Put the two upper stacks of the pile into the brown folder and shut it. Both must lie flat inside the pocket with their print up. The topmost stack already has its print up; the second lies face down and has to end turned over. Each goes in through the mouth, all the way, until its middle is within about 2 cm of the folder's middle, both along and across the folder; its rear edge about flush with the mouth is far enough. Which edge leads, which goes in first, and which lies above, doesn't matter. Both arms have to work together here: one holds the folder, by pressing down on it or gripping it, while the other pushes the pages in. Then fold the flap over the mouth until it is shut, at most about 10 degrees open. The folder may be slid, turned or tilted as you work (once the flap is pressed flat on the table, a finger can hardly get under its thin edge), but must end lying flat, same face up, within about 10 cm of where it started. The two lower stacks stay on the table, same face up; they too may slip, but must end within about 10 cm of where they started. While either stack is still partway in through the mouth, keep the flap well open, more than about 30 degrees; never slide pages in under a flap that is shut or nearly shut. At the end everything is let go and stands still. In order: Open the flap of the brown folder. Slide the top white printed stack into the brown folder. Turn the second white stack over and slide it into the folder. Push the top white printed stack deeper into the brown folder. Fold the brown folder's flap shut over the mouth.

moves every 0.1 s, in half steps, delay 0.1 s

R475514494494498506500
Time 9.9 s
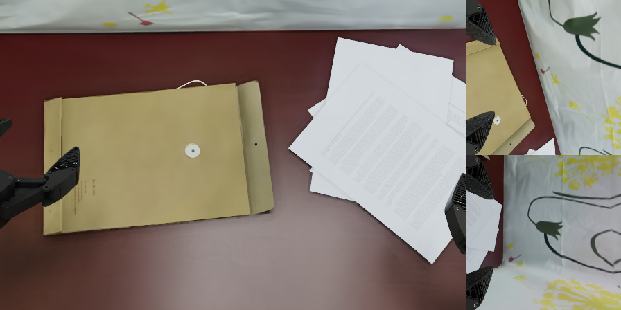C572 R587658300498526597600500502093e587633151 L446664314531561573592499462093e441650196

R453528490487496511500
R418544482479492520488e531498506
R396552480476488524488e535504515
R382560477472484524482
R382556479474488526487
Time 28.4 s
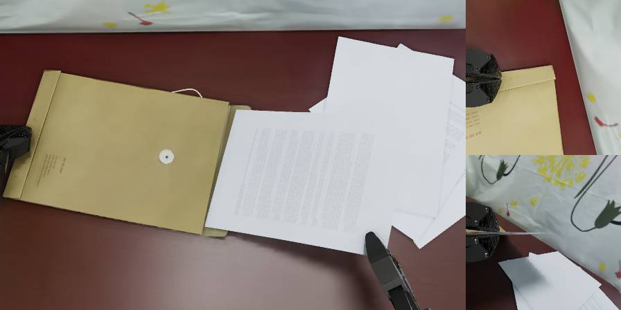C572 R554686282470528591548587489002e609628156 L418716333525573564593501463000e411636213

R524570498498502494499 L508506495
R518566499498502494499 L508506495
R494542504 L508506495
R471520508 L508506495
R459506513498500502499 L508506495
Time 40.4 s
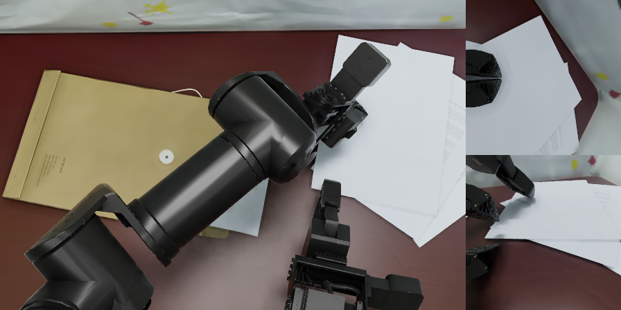C572 R544715307515563576487578439033e578655196 L560717344549576543566500425000e472640262

R510492527504500498500e515502533
R508482527508500497500
R512478529515486507500
R519476533521472516500
R528478524524460524493
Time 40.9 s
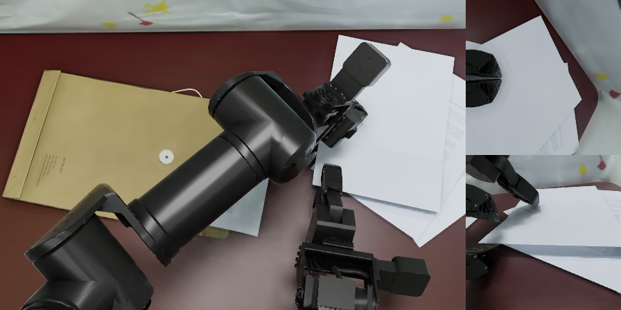C572 R544714313510560580488580441033e583655200 L560717344549576543566500425000e472640262

R514476519526450528493
R511480511526446528484
R504486506524444526487
R508500499520452519483
R506504500515458515488
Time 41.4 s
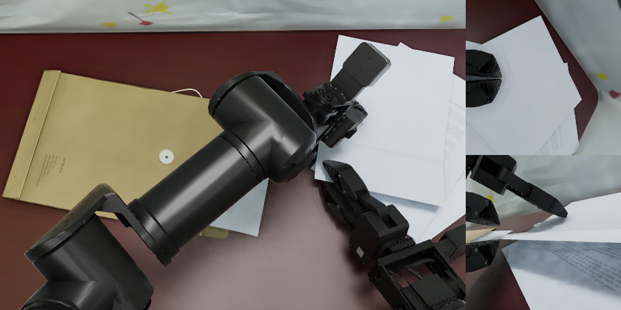C572 R543710314452535580490589455017e615644199 L560717344549576543566500425000e472640262

R502506500509478507485
R509502509504496500491
R496496500
R494498498
R494498498
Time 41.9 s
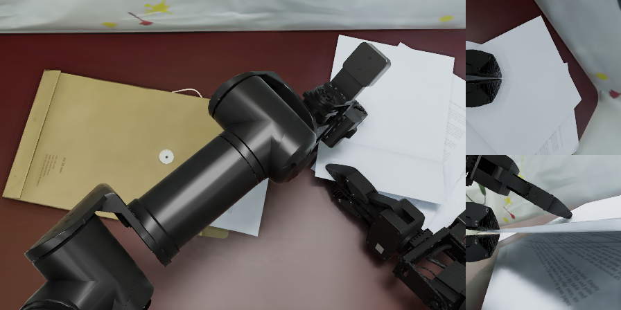C572 R544711314440528575491591459002e619641206 L560717344549576543566500425000e471640262

R494498498
R496498498
R496498498
R496498498
R496498498
R496498498
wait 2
L490476501
L480452502
R502476504508500501499 L449426510504496498500
R500454506516500505499 L423416510504494498500
R499436508526500504499 L390446507504490498500e402510482
R496428506532500502499 L378470504506488498500e397512466
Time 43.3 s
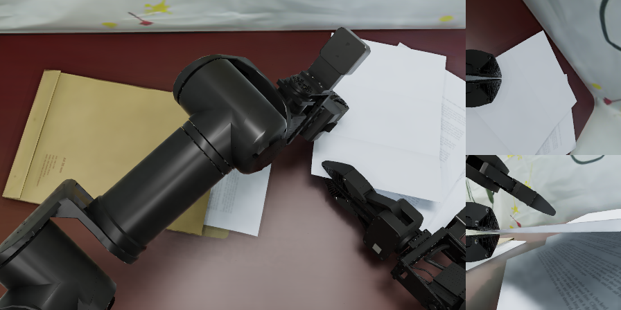C572 R541704314438520576489594467002e620641205 L547705343548577543568499427000e459642261

R496420506536500499499 L363492495504486500500
R496416506540500495499 L367490492504486500500
R499414508551502484499 L367490494504486500500
R501412508560504473499e489508483 L365490494504486498500
R498416506569510459499e480514479 L365490494504486498500
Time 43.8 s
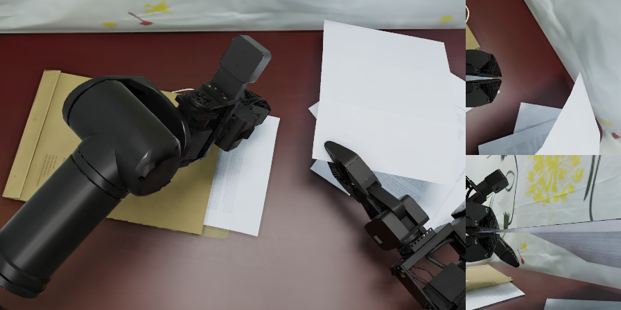C572 R539682315437493578497600507002e620641203 L514704340543576550576500435000e435643249

R503418508574516450499 L365490494502486500500e429490437
R500428504576520440499 L367488494502486500500e437486437
R498440504575524434499 L367488494504486500500
R500458504569526428499 L365490494504486500500
R505468508566530423499 L365490492504488500500
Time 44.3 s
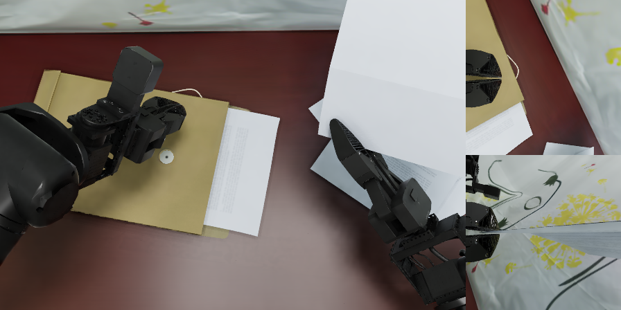C572 R538663316440473575551559562002e614645201 L481703337537575555583500444000e417639234

R515472509562530423499e490506503 L365490492504488500500
R523476510558528425499e498500498 L365490492502486500500e459470443
R537480513559530427499 L365492492502486500500e470474444
R539484511559530427499 L365490494504486500500
R541490511560532423499 L363492493504486502500
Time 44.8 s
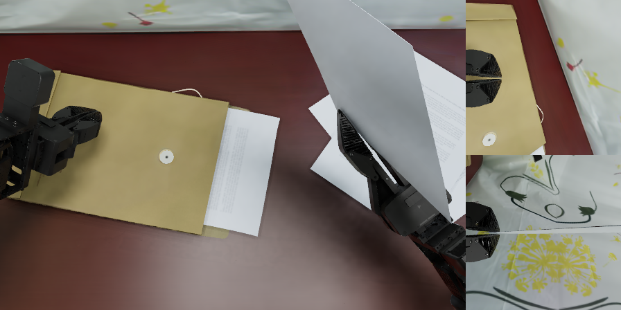C572 R539657317439473574579481558002e613645202 L451702334533574559588499453000e405631221

R539492509564532419499 L365494492502486502500
R539494507557532413499 L389512495502488502500
R539498507551536410499 L412526499504490500500e505504482
R536494499541532411499 L456548497e516522495
R534500495529530411499 L486562501
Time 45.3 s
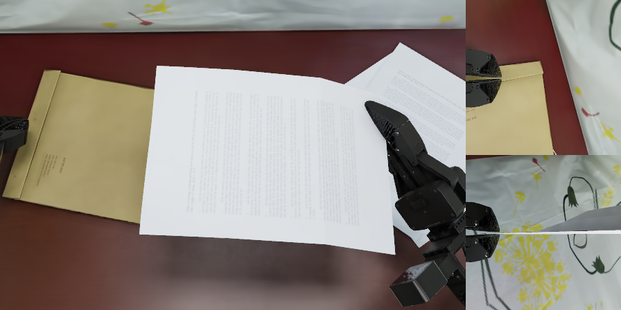C572 R549658320443483580533406503002e619641194 L420706332525573563593500463000e401626213

R532504496516526421499e510480447 L506546504
R528508494504522427499e505484459 L506526504
R532510496492520442499 L505512510
R530510498485518457499 L507512508
R528512498481516465499 L506508504
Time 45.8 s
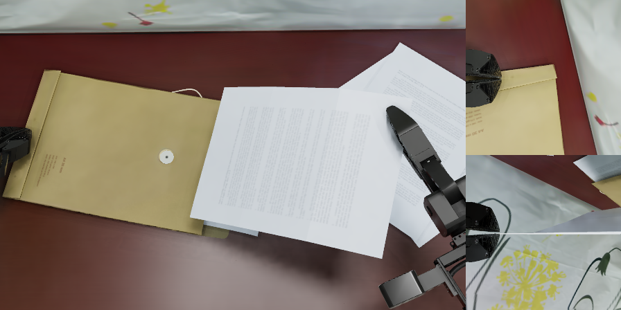C572 R557661319459513590466406498002e621637184 L419716332525573564593500463000e404630214

R526512498480514469499 L506506500
R520512498480512477499 L504506498
R518508501483510485499 L504506496
R510502501491506493499 L504506496
R500496502 L504506496
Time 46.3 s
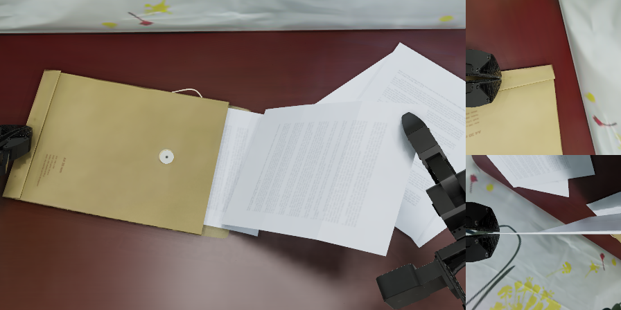C572 R563665319475536590448417519002e622636185 L419716333525572564593500463000e405630215

L504506496
L504506496
L504506496
L504506496
L504506496
L504506496
R500522500500498496499 L504506496
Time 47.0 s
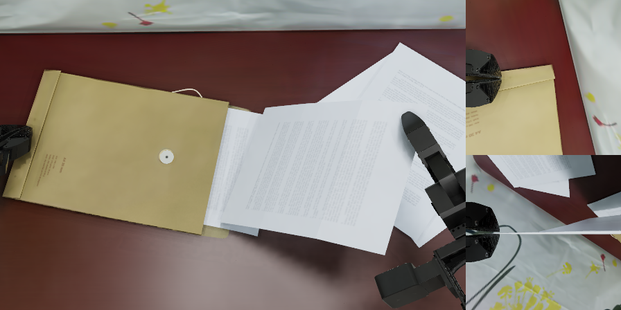C572 R563665319476537590448417520002e622637185 L419716333525572564593500463000e405630215

R498544498497496492499 L504506496
R511566491495496488499 L504506496
R525570488495498486499 L504506496
R535576485495500486499 L504506496
R535576483495500486499 L504506496
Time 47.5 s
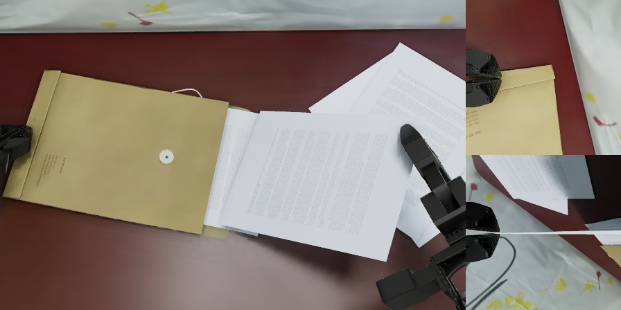C572 R566677318478540589440422520002e622636185 L419716333525572564593500463000e405630215

R537576481493502487499 L504506496
R535574481493500487499 L504506496
R511558489495500490499 L504506496
R492542495497500492499 L504506496
R468520502 L504506496
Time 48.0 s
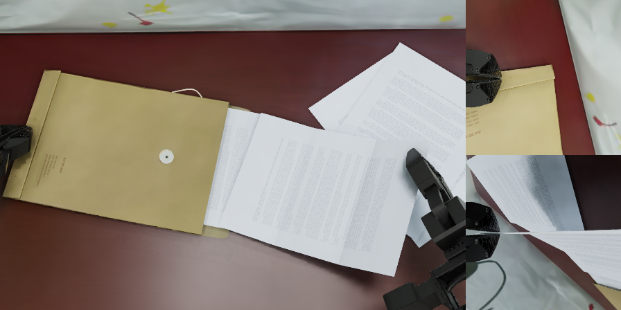C572 R572693315483545587432430523002e621637184 L419716333525572564593500463000e405630215

R462510507 L504506496
R457506511496500504499 L504506496
R459510511494498506499 L504506496
R459512517496496506499 L504506496
R459516519498494506499 L504506496
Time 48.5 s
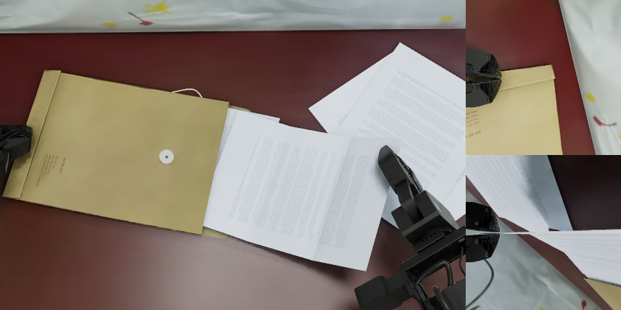C572 R564695317482547587433430524002e616642187 L419716333525572564593500463000e405630215

R460514521500494506499 L504506496
R462514521500496504499 L504506496
R477510512 L504506496
R492504503 L504506496
R500504498 L504506496
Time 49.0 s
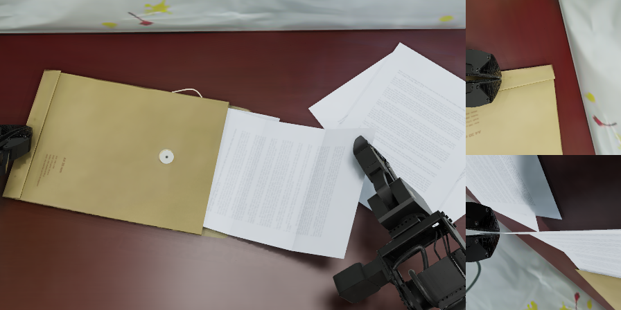C572 R555697322477546586435427522002e610646192 L419716333525572564593500463000e405630215

R500504498 L504506496
R500504498 L504506496
R500504498 L504506496
L504506496
L504506496
L504506496
R479510510503496508499 L504506496
R460520521503492516499 L504506496
R439530535506490522499 L504506496
R429532546508488525499 L504506496
